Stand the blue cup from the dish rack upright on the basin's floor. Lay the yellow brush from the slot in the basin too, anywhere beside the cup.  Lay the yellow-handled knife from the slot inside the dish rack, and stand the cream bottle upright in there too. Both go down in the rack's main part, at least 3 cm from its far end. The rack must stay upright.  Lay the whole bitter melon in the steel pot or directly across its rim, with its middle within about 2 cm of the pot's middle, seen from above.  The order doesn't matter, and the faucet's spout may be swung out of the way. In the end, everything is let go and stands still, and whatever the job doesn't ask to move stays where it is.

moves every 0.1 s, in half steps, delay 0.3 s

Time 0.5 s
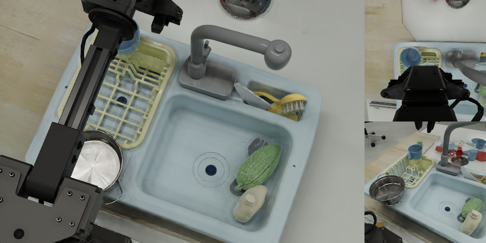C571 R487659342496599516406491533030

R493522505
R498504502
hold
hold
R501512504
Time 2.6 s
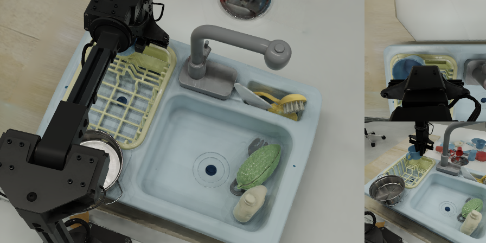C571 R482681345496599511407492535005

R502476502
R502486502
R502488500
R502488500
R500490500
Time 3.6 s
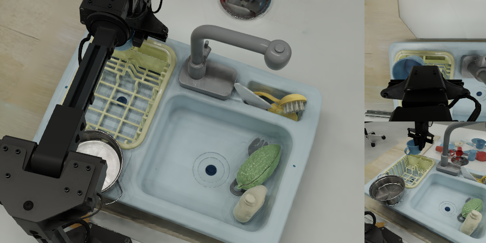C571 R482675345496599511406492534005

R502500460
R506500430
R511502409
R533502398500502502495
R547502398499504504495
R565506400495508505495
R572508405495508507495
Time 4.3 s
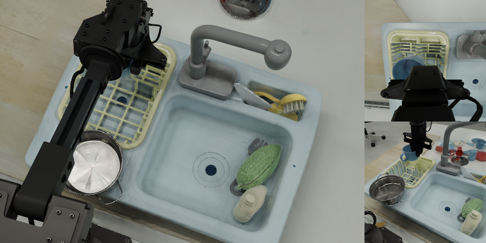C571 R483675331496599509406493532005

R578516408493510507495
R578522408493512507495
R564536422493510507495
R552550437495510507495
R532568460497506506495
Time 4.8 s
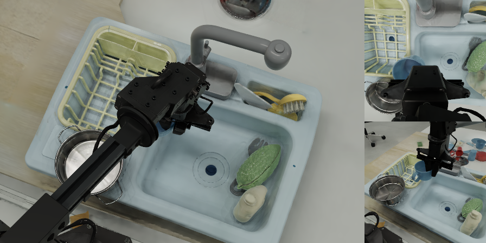C571 R499676308494600506405492531005

R520584475497506506495
R509578483495504505495
R502566488497504506495
R499554494497502506495
R497548493497502506495
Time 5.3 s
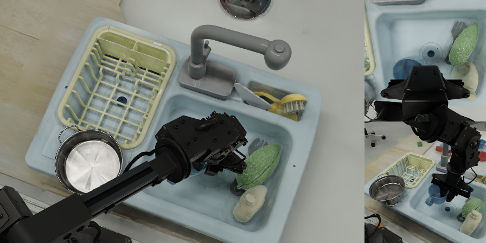C571 R509688298493600505406492534005

R495532495499502506519
R493518495499502506519
R495510495499502504515
R497508495
R497508495
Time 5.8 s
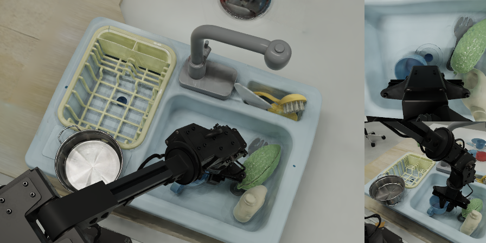C571 R510697297492600503406492534015

R497508495
R498506498
R498504498
hold
hold
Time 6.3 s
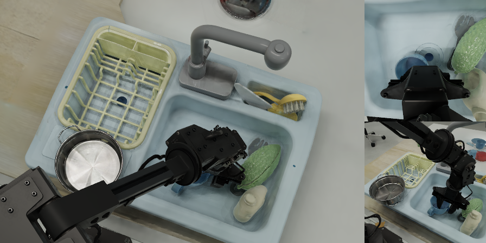C571 R509698297491600503407491535024

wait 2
R500480500
R500458500
R506426499500500498524
R514402500503502494524
R525400498505502493513
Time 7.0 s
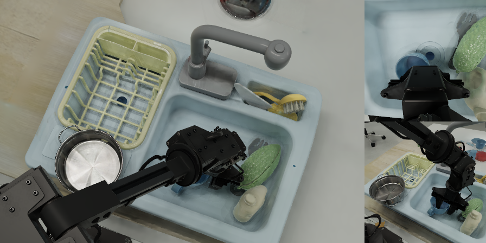C571 R508698296488599502407489535024

R530406490503500494500
R541434480499518492500
R551458469496532487500
R559484458494544487500
R565498455492550487500
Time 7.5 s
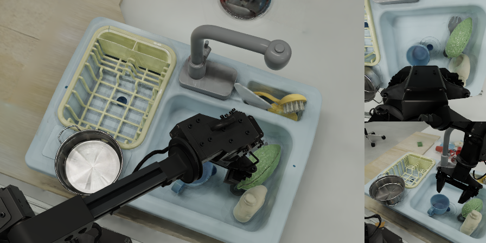C571 R511678295487599503408487536047

R554502461494542489500
R543506472495530493500
R525502483497516495500
R511498492498506498500
R507496497
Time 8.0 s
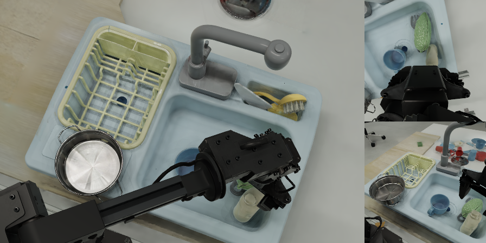C571 R524676287497600501423497564047

R504496499
R504496499
R506494499
R502496500
hold
hold
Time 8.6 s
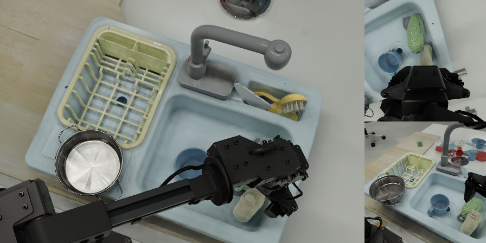C571 R526676286498600501426498568047

hold
R498518500
R496534499
R494544499
R490552501
R490548501
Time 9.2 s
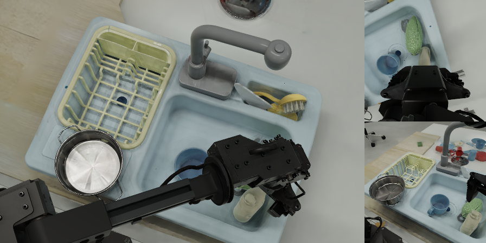C571 R527676286501600501427500568047

R490542501
R492526499497500504460
R492512499497500504460
R494506499498498502467
R494506499500498502473
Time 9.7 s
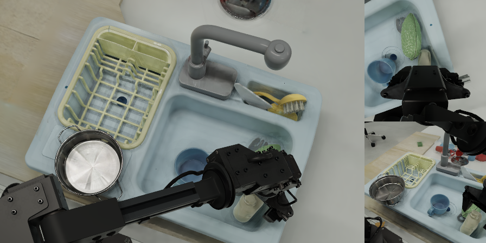C571 R527686286501600501428500569041

R494506501500498502474
R494504501500500502474
R494488501
R494474501
R496456501
R501442504
R505444505
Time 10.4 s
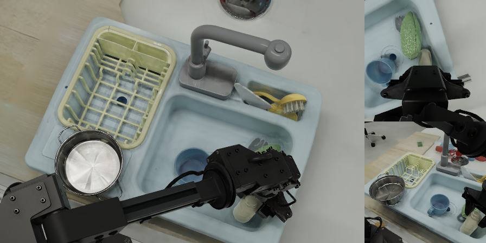C571 R526687285499600500428500569027

R503456505
R502474502
R504484503
R502490502
R502490502
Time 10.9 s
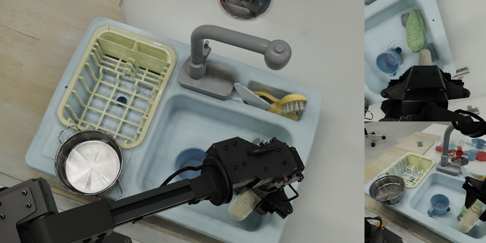C571 R524679285497600499427498569027

R502490502
R504490503
R502492502
R500494500
hold
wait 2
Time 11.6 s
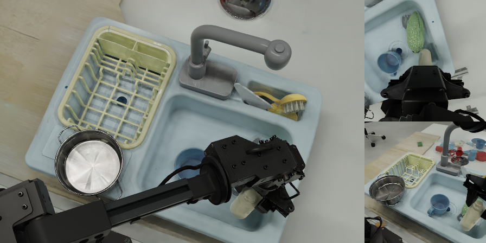C571 R525677286498600500427499569027

hold
R489488508
R477474517
R459460534500494498490
R443454546500490498490
R428460562500472498490
R421470571502456498490
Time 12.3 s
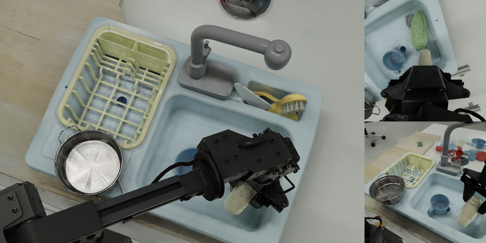C571 R521674288497600499428499570027

R414480574502452498490
R412484574502452498490
R409490572500462500490
R405494571500472500490
R408502561500482500490
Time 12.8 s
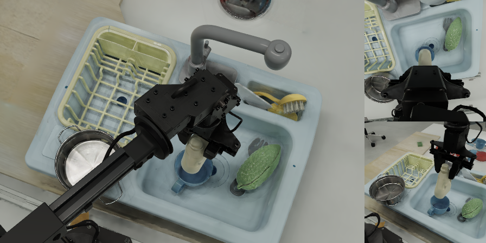C571 R504666302498600498413499549027

R413508554500490502490
R436526539500492502490
R456544528498492502490
R476566515
R487582504
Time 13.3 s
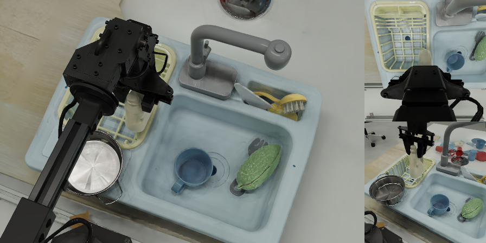C571 R484664316500600500407500537027

R494576497
R494564497
R496552497
R497546495
R497528495498500502518
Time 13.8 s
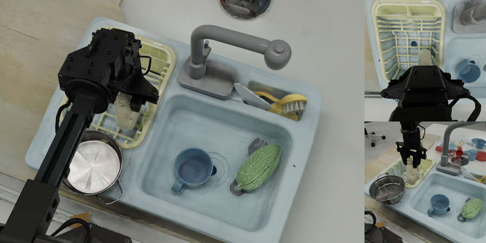C571 R480678320500600501406500534027

R499516496498500502518
R498510498498500500515
R498508498
R496508497
R498508498
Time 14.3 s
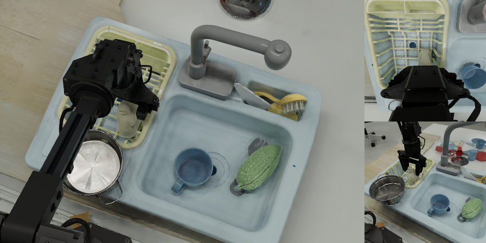C571 R480684320500600501406500534043

R498508498
R498506498
R498504498
R500500500
hold
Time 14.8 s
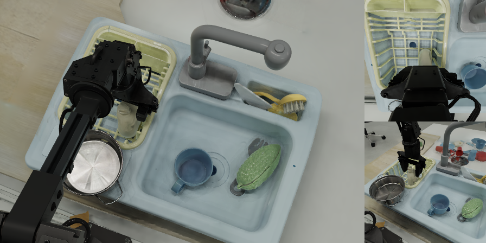C571 R480684320500600500406500535044

R500480500
R500460500
R500440500
R503424507
R516438498506500499508
R528456490506502499508
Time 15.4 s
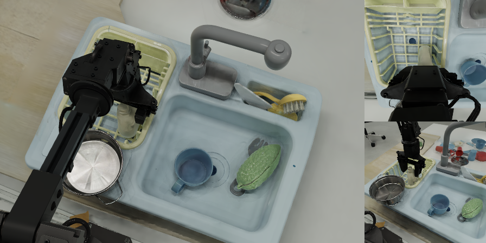C571 R479682318499600496406500535044

R552476475504502501505
R576486467
R595498455497518492500
R605506447492534483500
R607516447489540478500
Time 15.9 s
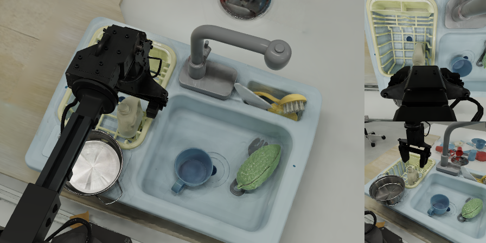C571 R485673316499600497406500533051

R607524447487544476500
R599540448487542480500
R592554449486540482500
R573562458489524490500
R558566466494508499500
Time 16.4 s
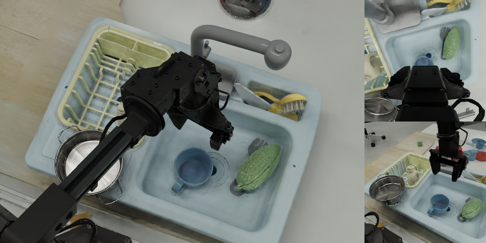C571 R509675306514598490419517556052

R540552476
R527538480
R514520488
R505508491
R503500494
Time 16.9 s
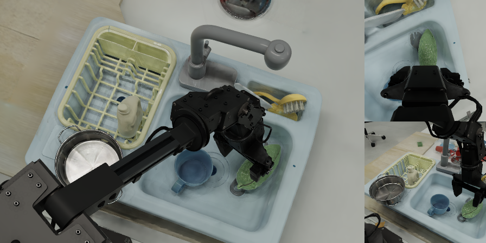C571 R524688299519597484430525567052

R505500495
R505498495
R505500495
R503500496
hold
hold
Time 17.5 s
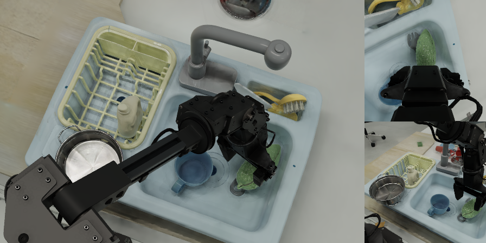C571 R525690298518597483430525567052

hold
R502514498496500497500
R505528497495500495500
R503538494493500495500
R505540497493502493500
R503536496495502495500
R500532498494500497500
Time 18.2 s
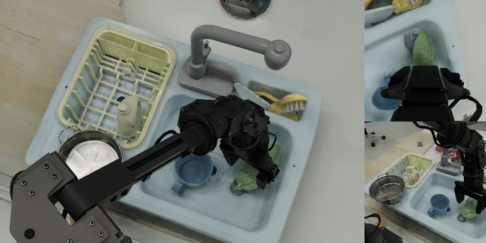C571 R526693297522596481429529565052

R498518502496500499460
R495508503498500500460
R497502504500500500461
R497502504500500500461
R497500506500500500461
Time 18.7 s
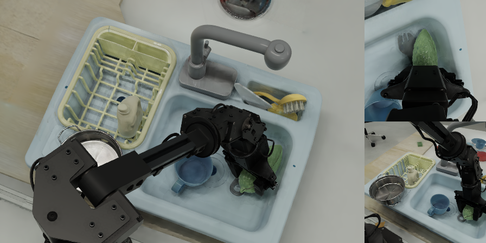C571 R528700296525594476431534564040

R491484509
R486466510
R484442512
R484426512
R488432512507500495490
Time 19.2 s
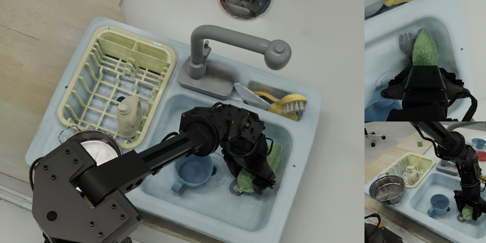C571 R527700296524594475431535563040

R490446511507498495490
R493470505
R499482506
R499488504
R499490506
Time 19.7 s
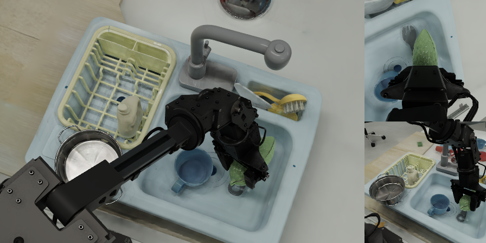C571 R523689296524593474432536564040

R501490504
R499492504
R499492504
R500496502
hold
hold
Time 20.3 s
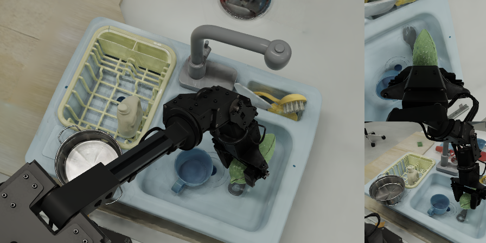C571 R523687296524594475432535564040

hold
R486484500
R470470500
R448454498
R434444496
R430450498511480508490
R426466495518464517490
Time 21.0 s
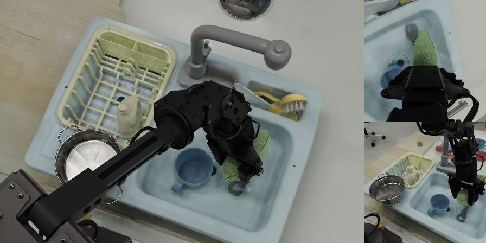C571 R519683297524594475431535564040

R425472489519458519490
R423476487521456521490
R419480488521456521490
R417486488521456519490
R415490486514452516490
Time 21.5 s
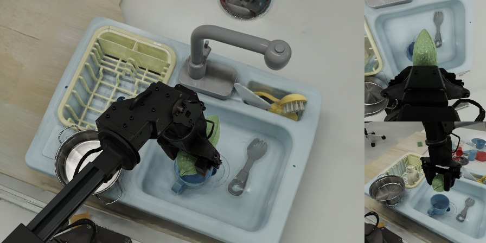C571 R502672296517598491414519548040

R415494486505450509490
R413502489499450504490
R413508489497450504490
R430516492496458501490
R452522495498470500490
